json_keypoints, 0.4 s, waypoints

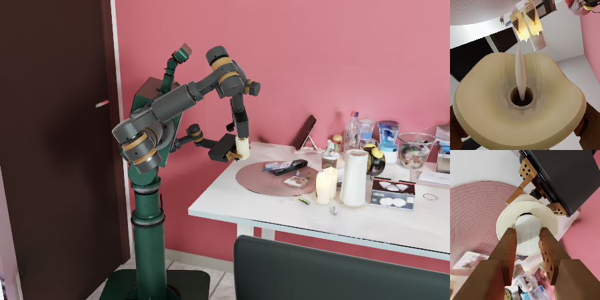R 393 51 195, 9 48 -87, -20 86 46, 16. L 404 96 109, 72 -68 9, 59 68 44, 52. Base. Camera 377 -1813 812, -3 94 -34, 100 3 0
{"right": {"points": [382.9, -6.7, 299.3, 396.9, 35.7, 186.4, 389.7, 67.2, 203.3]}, "left": {"points": [316.7, 178.1, 98.1, 424.6, 120.4, 124.6, 382.6, 71.7, 92.9]}, "base": [0.0, 0.0, 0.000]}

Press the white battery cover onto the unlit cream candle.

{"right": {"points": [383.5, -4.9, 297.2, 396.9, 39.1, 185.0, 390.3, 68.3, 200.8]}, "left": {"points": [316.7, 175.5, 96.9, 412.5, 103.6, 114.0, 394.2, 82.6, 100.1]}, "base": [0.0, 0.0, -0.001]}
